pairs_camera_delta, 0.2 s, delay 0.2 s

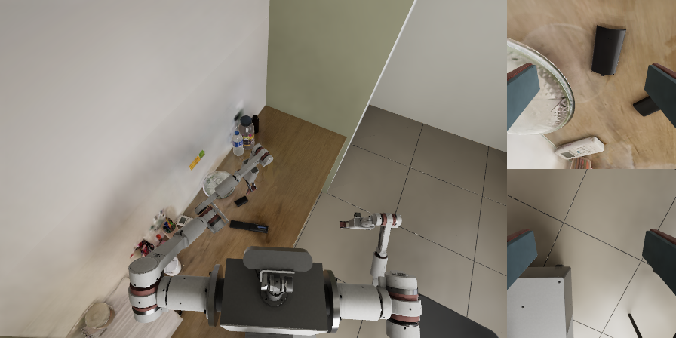R 476 285 1342, 2 30 96, 100 6 -4, 78. L -55 99 1438, -22 59 77, 60 71 -37, 78. Camera 1366, -1 -55 -84

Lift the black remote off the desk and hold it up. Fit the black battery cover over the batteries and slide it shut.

R: position x=-1 y=-3 z=-1 rotation rx=+0.1 ry=+0.0 rz=+0.0 | L: position x=+6 y=+40 z=+33 rotation rx=-7.1 ry=+1.3 rz=+6.2
